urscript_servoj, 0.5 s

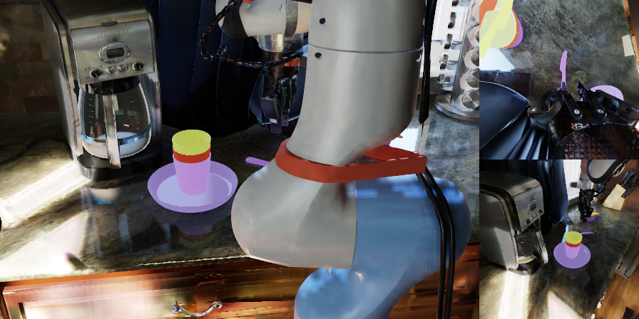R joints -9 9 8 -121 -3 130 -58, 561 -20 115, -1 -2 -100, -84 53 0, 34. Camera -485 170 639, 86 -9 -50, -10 -100 0
servoj([-0.1589, 0.1500, 0.1337, -2.1137, -0.0566, 2.2616, -1.0095])
rq_move(157)

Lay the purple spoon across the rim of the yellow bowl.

servoj([-0.1681, 0.2456, 0.1321, -2.1181, -0.0540, 2.3744, -1.0886])
rq_move(156)
